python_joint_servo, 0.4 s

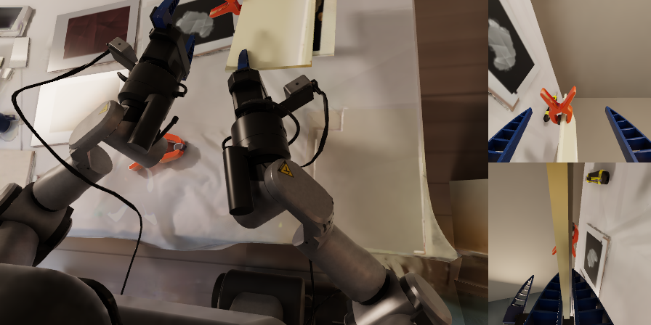R joints -17 -18 35 -123 25 51 41, 497 -32 172, 95 22 -21, -21 -5 -98, 10. L joints -42 40 -43 -109 -12 55 -56, 585 90 189, 96 -17 -22, 19 -17 97, 101. Camera 158 -199 699, 24 27 -93, 6 -96 -26
right.servo_j([-0.304, -0.314, 0.607, -2.141, 0.437, 0.895, 0.708])
right.gripper.move(0.010)
left.servo_j([-0.739, 0.704, -0.746, -1.899, -0.207, 0.963, -0.982])
left.gripper.move(0.101)

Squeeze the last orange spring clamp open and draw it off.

right.gripper.move(0.000)
left.servo_j([-0.768, 0.642, -0.763, -1.784, -0.242, 0.911, -0.995])
left.gripper.move(0.102)
